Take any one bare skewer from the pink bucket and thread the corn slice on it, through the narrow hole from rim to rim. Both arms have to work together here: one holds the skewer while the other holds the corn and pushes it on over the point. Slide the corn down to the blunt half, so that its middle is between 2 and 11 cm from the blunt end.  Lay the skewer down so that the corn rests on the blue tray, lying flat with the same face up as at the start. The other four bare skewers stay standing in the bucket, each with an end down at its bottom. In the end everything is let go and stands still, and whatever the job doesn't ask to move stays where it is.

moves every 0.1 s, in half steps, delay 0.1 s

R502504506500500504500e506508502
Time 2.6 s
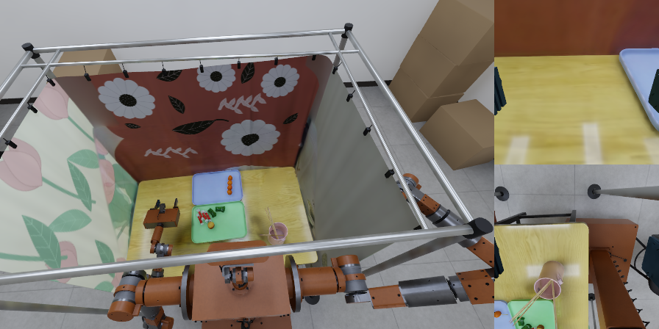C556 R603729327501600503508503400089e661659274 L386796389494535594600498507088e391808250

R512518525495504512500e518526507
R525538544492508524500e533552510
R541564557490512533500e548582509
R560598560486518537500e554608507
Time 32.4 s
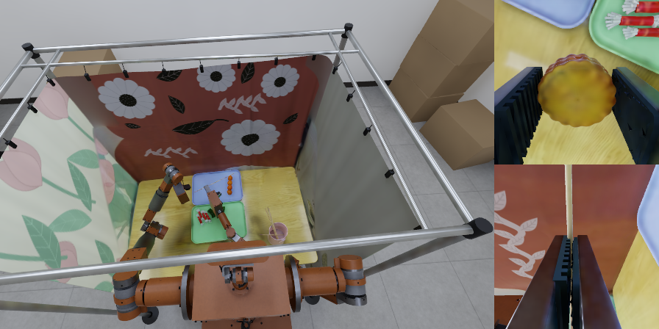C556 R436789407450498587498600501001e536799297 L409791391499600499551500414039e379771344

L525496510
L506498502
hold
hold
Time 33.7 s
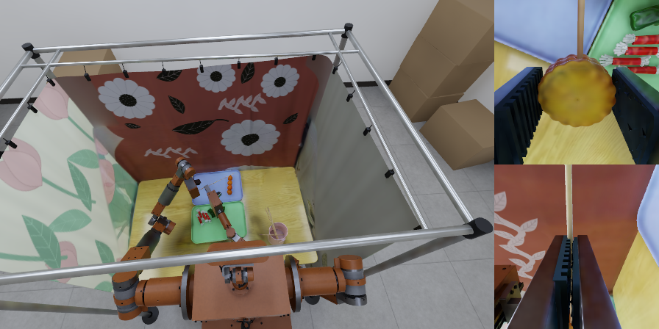C556 R437789407451498587498600501001e536799297 L422790398499600499551500414039e388766350

L535498520
R498500500500500500540 L517498509
R496500498500500500540 L500498500
R506500506500500500537 L479500489
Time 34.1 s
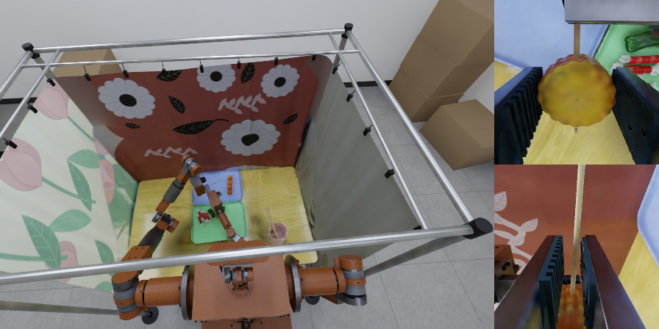C556 R437789407451498587499600501017e537799297 L427790400499600500550500414039e392765351

R515500513500500500525e515504513 L461500478
R523500519500500500513e519506515 L456502473
R529500524 L454502473
R529500522 L451502475
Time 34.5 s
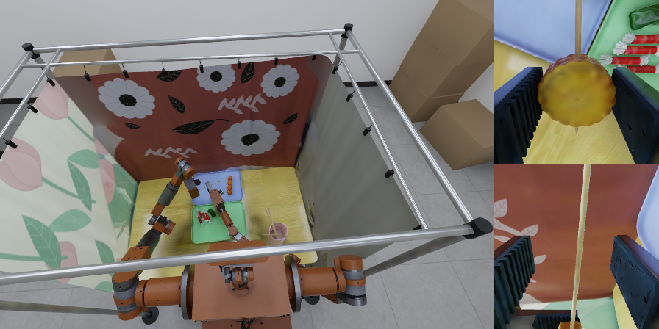C556 R440789410450498587498600501048e539799299 L419790396499600500551500414038e387767349

R529500522 L453502475
R523500515 L455500475
R519502513 L457500475
R510500507 L477502487
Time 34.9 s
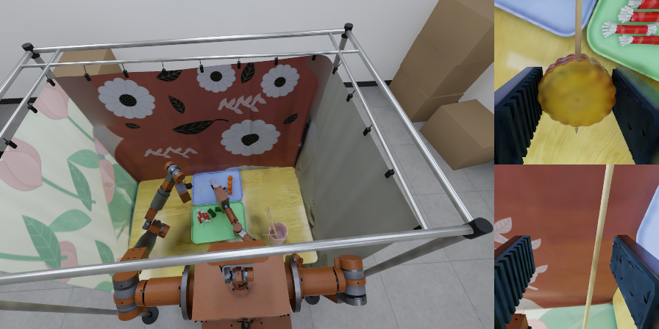C556 R445789414450498587498600501048e542800300 L409790390499600500551500414038e380770345

L494500498
hold
hold
hold
R502500500500500500460 L502500502
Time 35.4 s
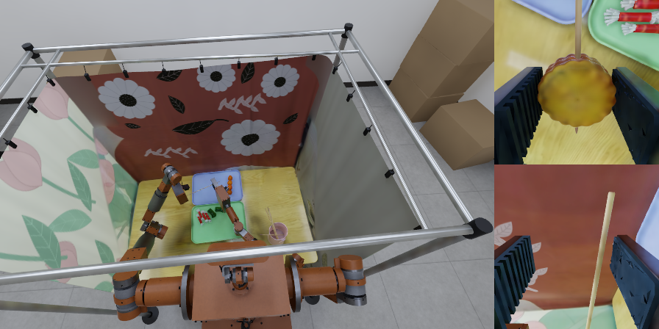C556 R446789415450498587499600501048e542801300 L407790389499600500551501414038e378771344

R504500502500500500460 L504500502
R502502502500500500463
R502500500500500500475
R502500500500500500487
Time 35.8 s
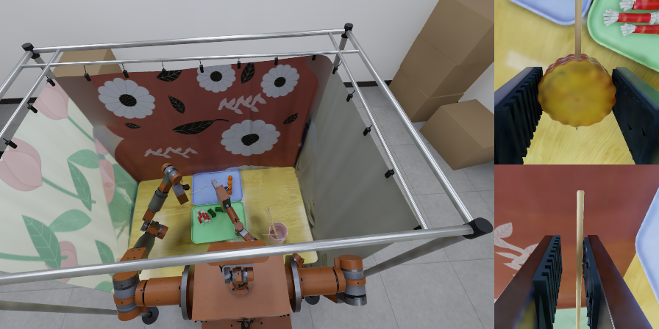C556 R446789415450498587499600501007e542801300 L407790389499600500551500414038e378771344

hold
L510500505
L519500511
L535500520
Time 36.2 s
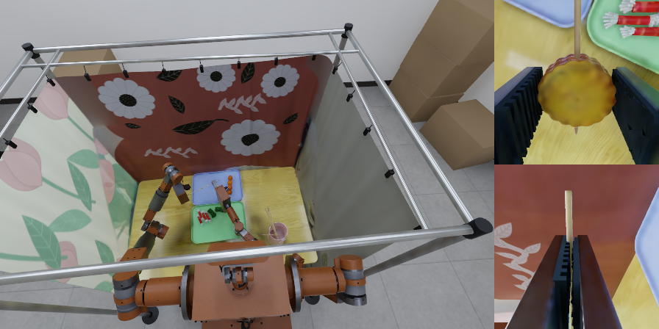C556 R446789415450498587499600501002e542801300 L409790390499600499551500414038e379771345

L548500527
L552500527
L554498529
L554498529
